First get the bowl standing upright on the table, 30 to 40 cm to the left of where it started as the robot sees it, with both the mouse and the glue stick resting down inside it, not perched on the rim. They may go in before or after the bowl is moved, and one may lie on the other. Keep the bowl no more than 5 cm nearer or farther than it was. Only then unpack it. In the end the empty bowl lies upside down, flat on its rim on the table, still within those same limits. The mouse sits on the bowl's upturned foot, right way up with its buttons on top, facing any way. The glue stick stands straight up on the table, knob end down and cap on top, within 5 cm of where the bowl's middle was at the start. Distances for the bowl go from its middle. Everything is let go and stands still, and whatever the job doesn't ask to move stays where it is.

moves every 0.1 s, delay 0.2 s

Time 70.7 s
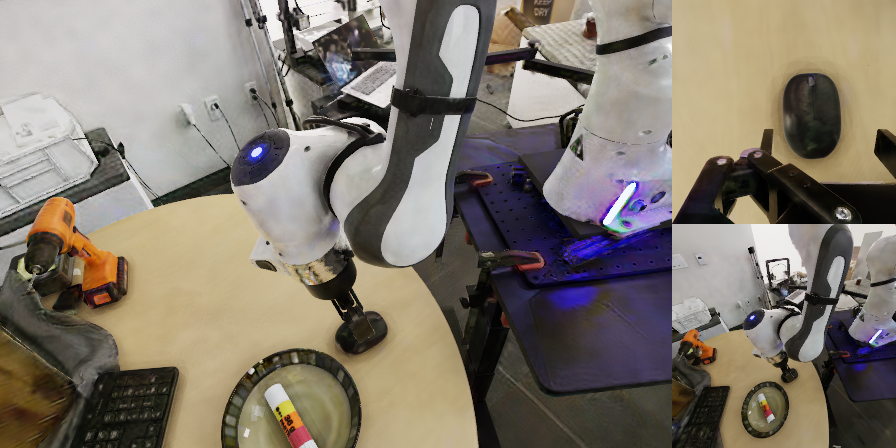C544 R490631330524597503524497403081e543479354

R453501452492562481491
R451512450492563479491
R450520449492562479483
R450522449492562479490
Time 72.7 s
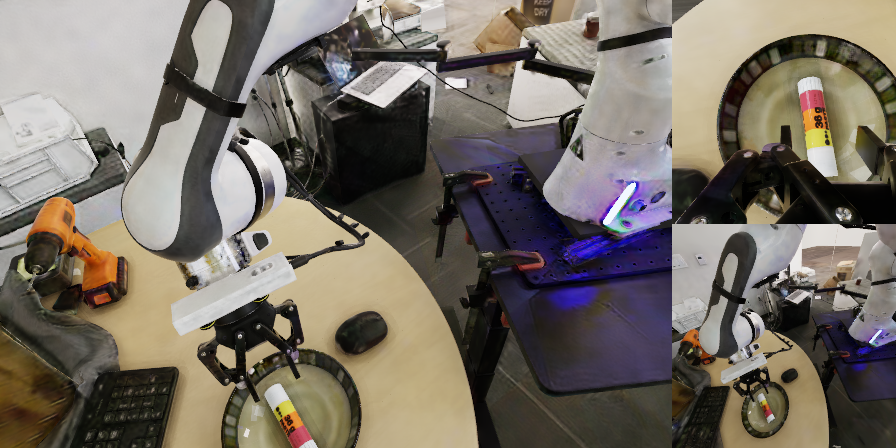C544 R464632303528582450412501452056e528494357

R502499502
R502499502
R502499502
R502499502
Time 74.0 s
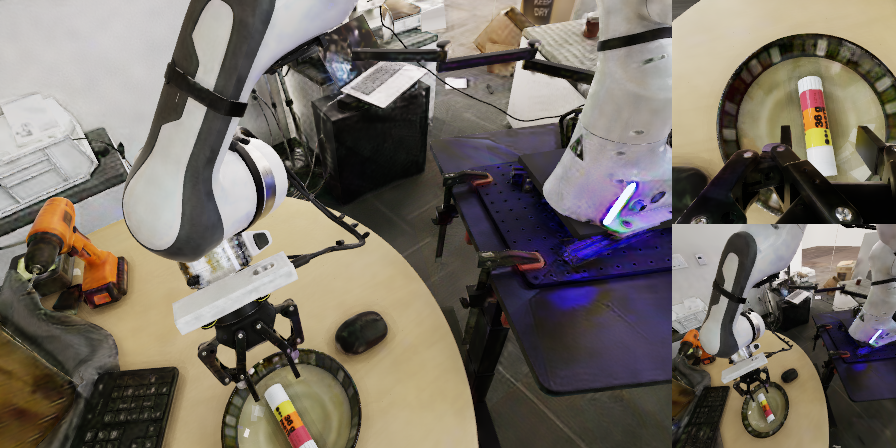C544 R465632303528582450413500452056e529494357

hold
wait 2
R500513495501496500500
R499525491501492500500
R499535488501491500500
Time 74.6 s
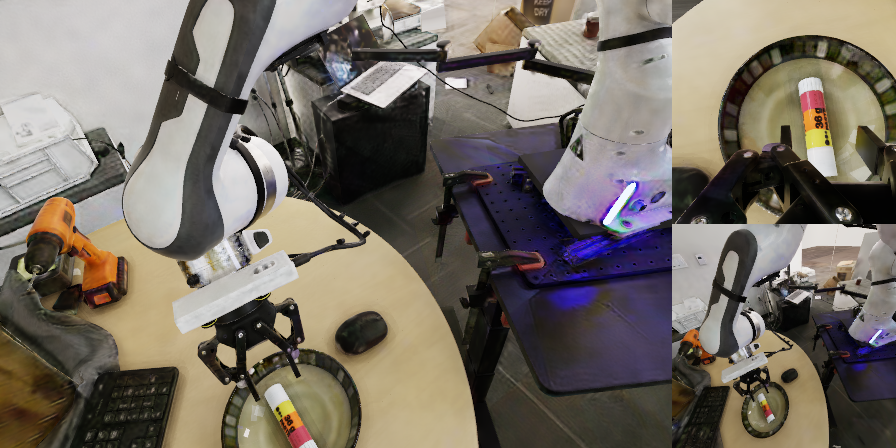C544 R465631303528582450413500451056e529494357

R497541488501492499500
R495541490501493499500
R492534493500495500500
R491528495500496500500
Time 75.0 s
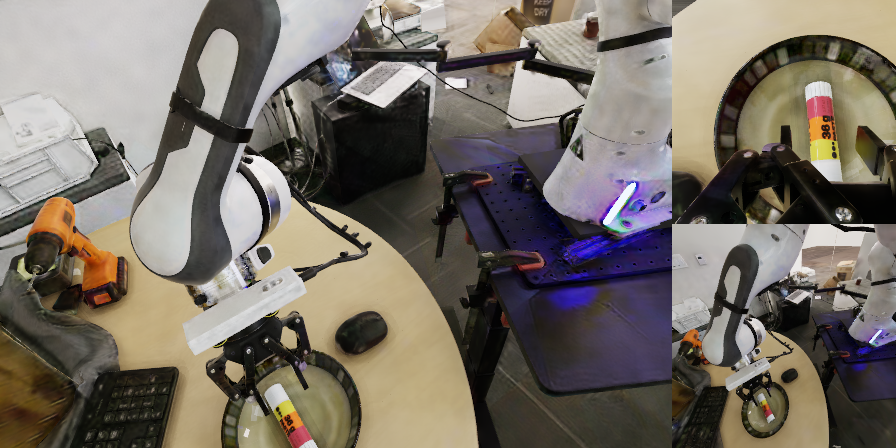C544 R468640299532582452416501445056e527499354

R492523495
R492520495
R493519495
R494518495
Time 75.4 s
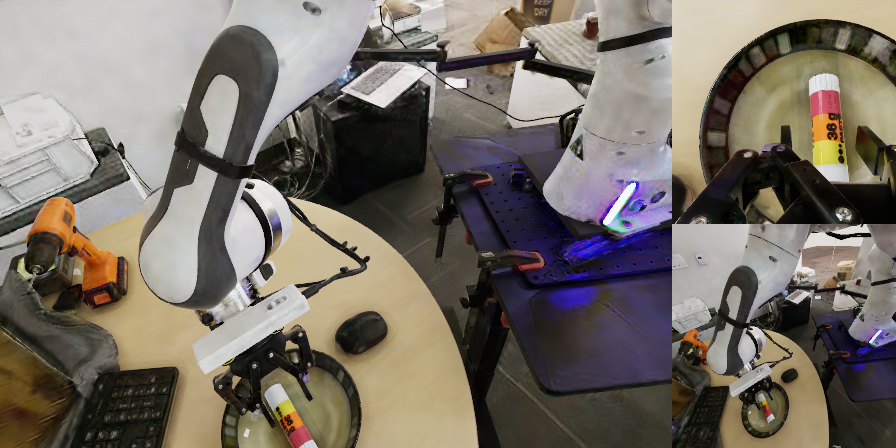C544 R467644299533582453417501444056e525503353

R495518495
R495518494
R494516494
R494513494
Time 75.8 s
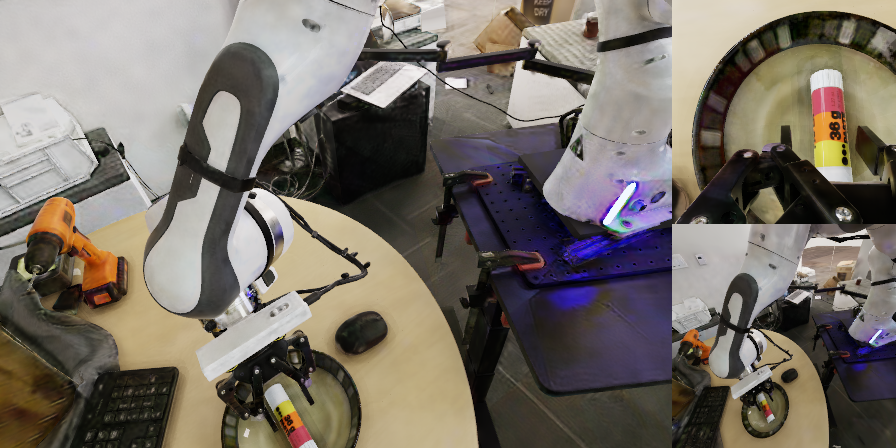C544 R468647298533582453418501443056e524505353

R493511495
R493509496
R493508496
R494508496
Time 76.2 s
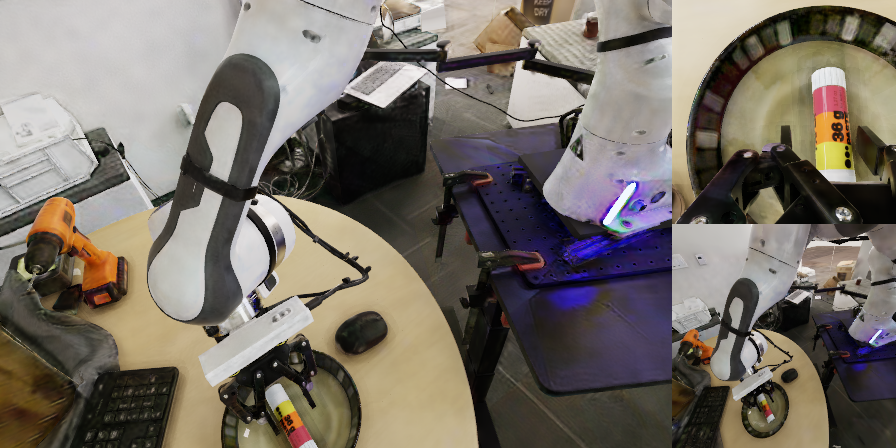C544 R468648298533582453418501443056e523507352

R495508497
R497506498
R497503500
hold
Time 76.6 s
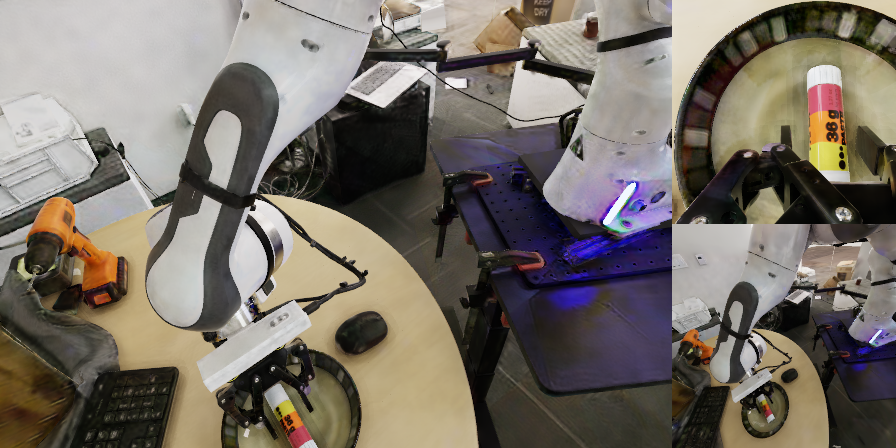C544 R467651297533582454419500442056e523509352

R499498501
R501497501
R502497500
R503497500
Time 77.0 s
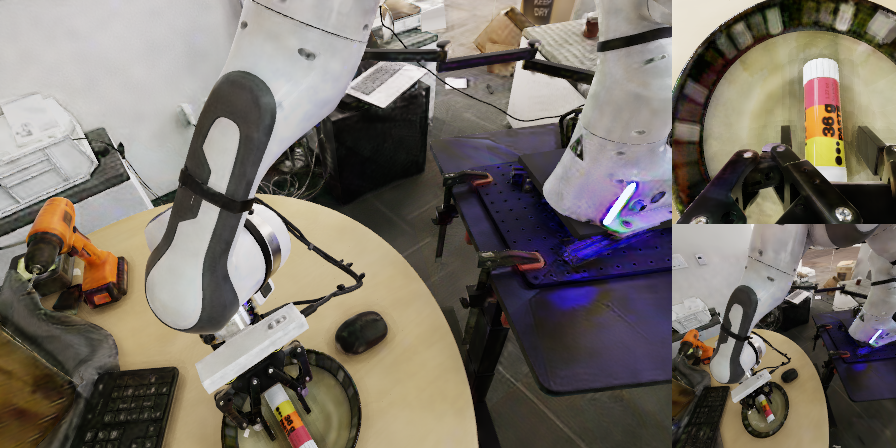C544 R466651297533582453418500442056e522510353

R503498500
R503498500
R503498501
R502498501
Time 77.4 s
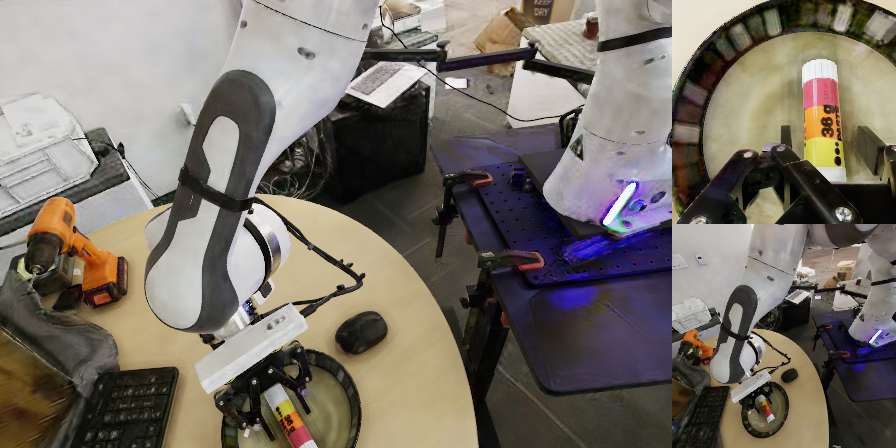C544 R466651297533582453418500443056e522510353

R502498501
R502498501
R502498501
R502498501
R502498501
R502498501
R502498501
R502499501
R502500501
R501500501
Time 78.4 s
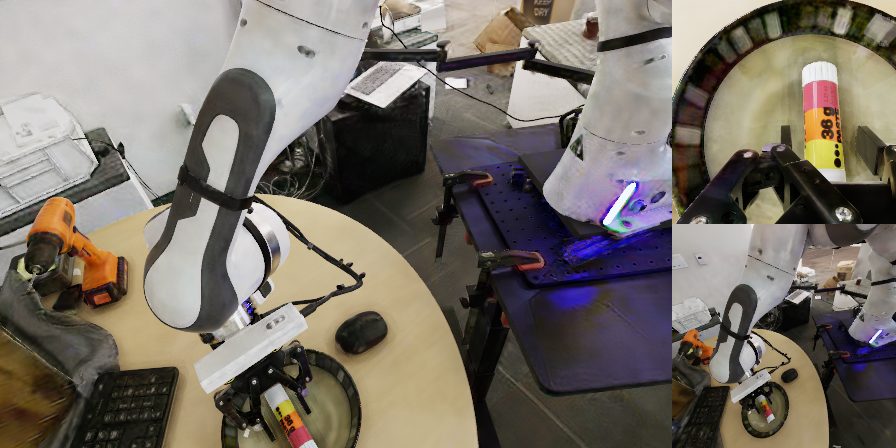C544 R466650297533582453418500443056e522510353

hold
R500500501501500500460
R500500501501500500460
R500501501500500500460
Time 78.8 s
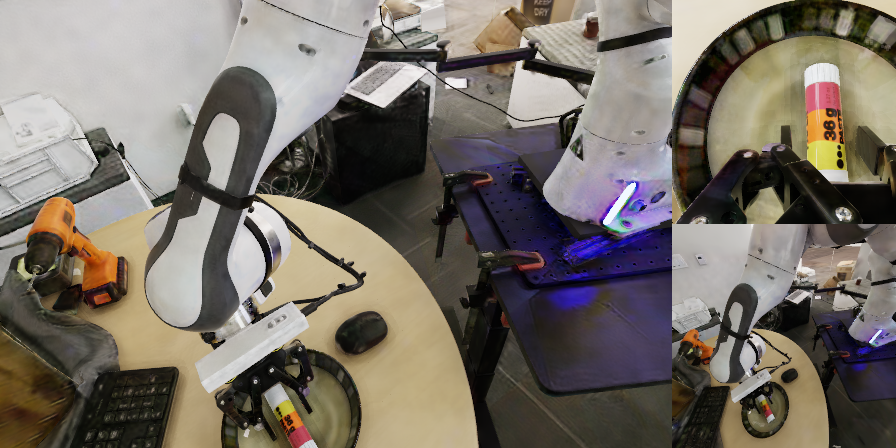C544 R466650297534582453418501443048e522509353

R500501500500500500460
R500501499500500500468
R500501499500500500471
R500501499500500500471
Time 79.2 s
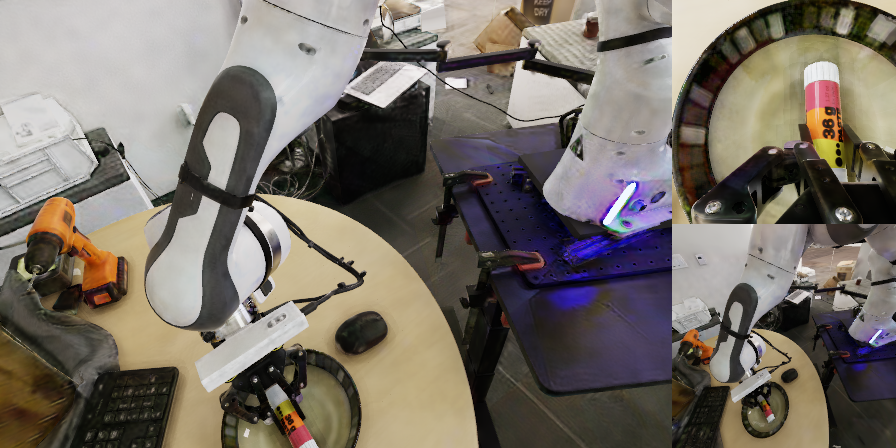C544 R466650297534582453418501443029e522509353

R500501499500500500471
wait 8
R500487499
R500473499
R499450503502501501490
R499430508504502502490
R499430531514506507490
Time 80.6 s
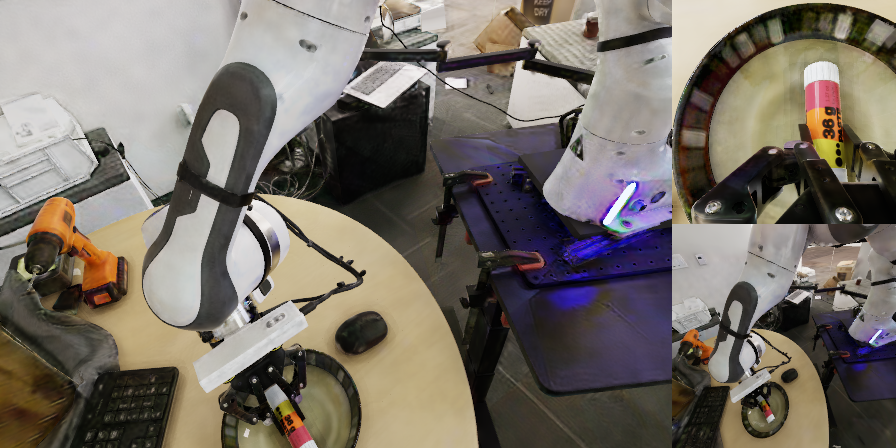C544 R466647296534582453418501443029e524505352

R501438551524509512490
R503456567531512516490
R505471573535514518490
R506482574536514518490
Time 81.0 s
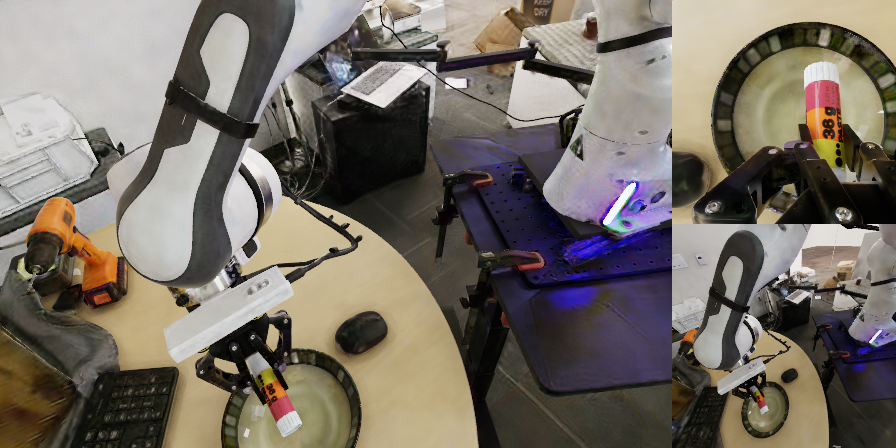C544 R462629307523592467414504450029e533492350

R504488575536514518490
R501492576536513517490
R498495576536513517490
R495499578537513515490
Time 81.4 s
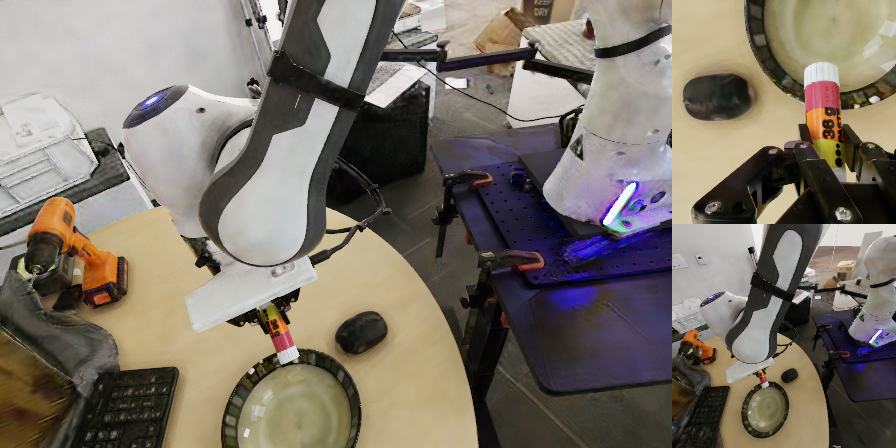C544 R463625331506600504406507465029e545482343

R493504579538512513490
R489511581539511511490
R487517583540511509490
R485519583540511508490
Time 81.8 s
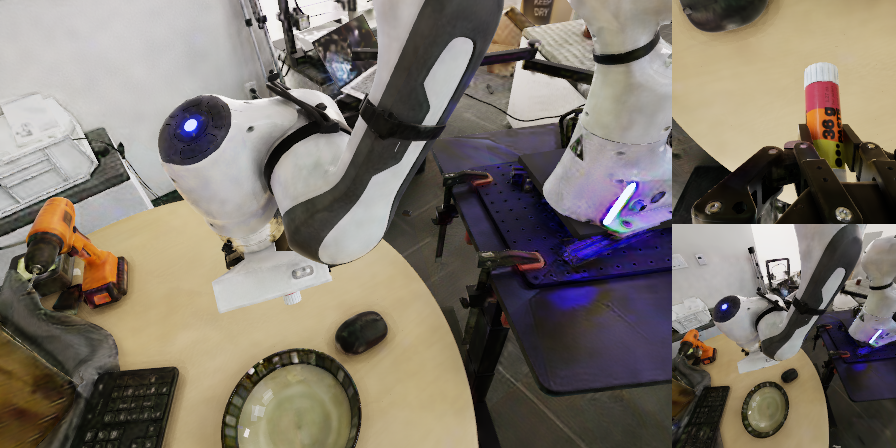C544 R464624355497591541402505483029e552485331

R481519582541510507490
R480527564534507505490
R480535547526504503490
R482539526517500502490
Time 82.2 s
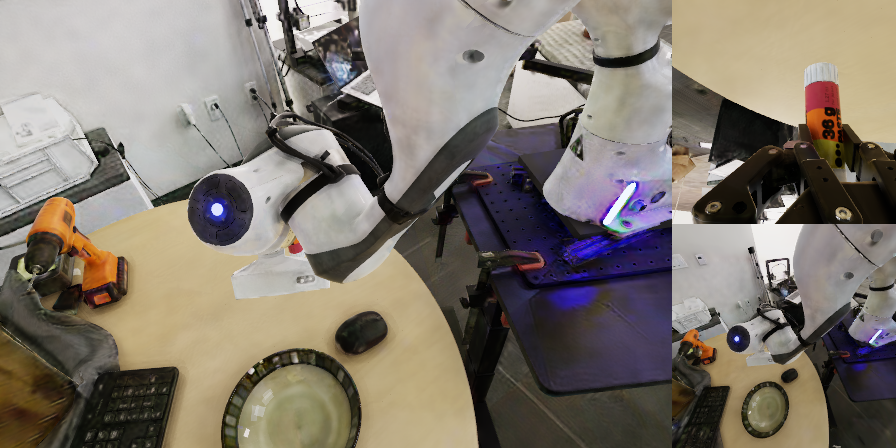C544 R464628379500571571400502499029e551502318

R485538513510499500490
R488532504504498499490
R492527499
R494520498
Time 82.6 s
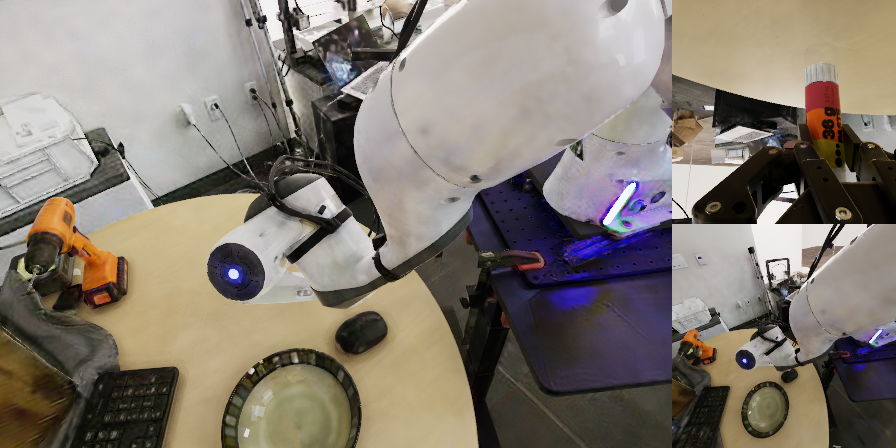C544 R461637386498559581400498499029e548518312

R495516498498500497490
R496515498498501497490
R497514498498501497490
R498515499497500497490
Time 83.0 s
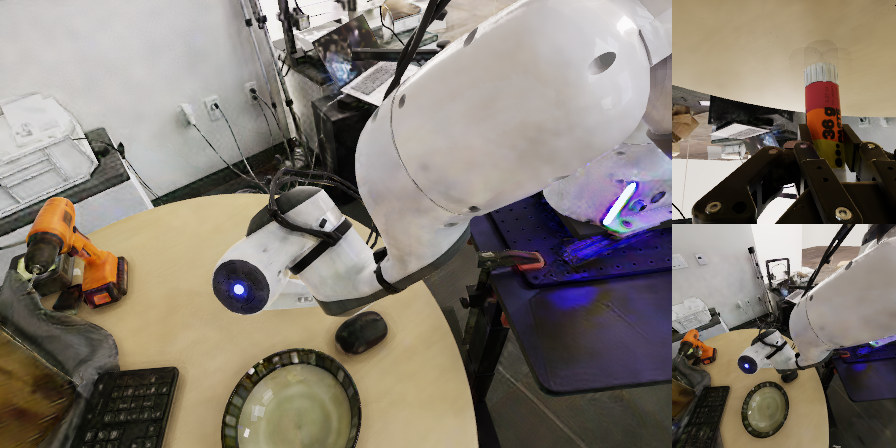C544 R460637386498558582400498499029e548521311

R498515499497500497490
R499513500498500497490
R498509500
R498504500
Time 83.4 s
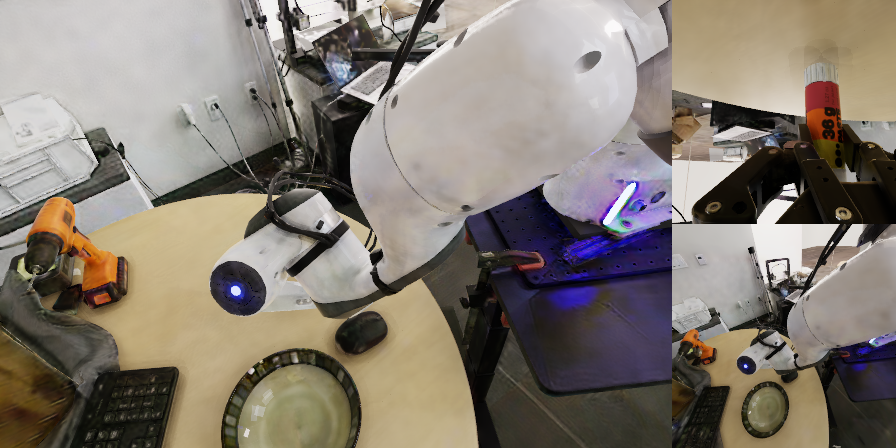C544 R460640386499559581400499500029e546521312

hold
hold
R501498499
R502499499
